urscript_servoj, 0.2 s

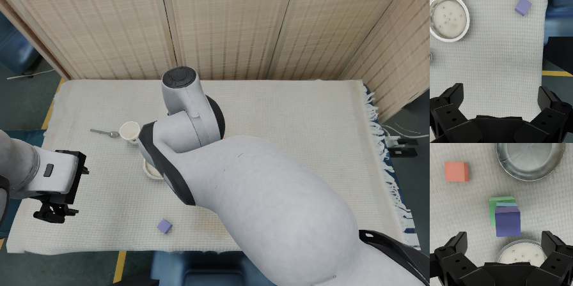R joints 14 20 13 -113 -5 132 84, 538 24 162, -2 1 -100, -99 15 2, 85. L joints 1 -41 0 -153 0 113 45, 332 256 319, 2 -1 -100, -100 -2 -2, 85. Camera 240 -74 858, 40 3 -91, 7 -100 0
servoj([0.2496, 0.3412, 0.2337, -1.9801, -0.0810, 2.2976, 1.4594]) # right
rq_move(1) # right
servoj([0.0180, -0.7242, 0.0073, -2.6732, -0.0066, 1.9652, 0.7847]) # left
rq_move(0) # left

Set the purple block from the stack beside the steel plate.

servoj([0.2570, 0.3171, 0.2285, -2.0162, -0.0958, 2.3222, 1.5006]) # right
rq_move(0) # right
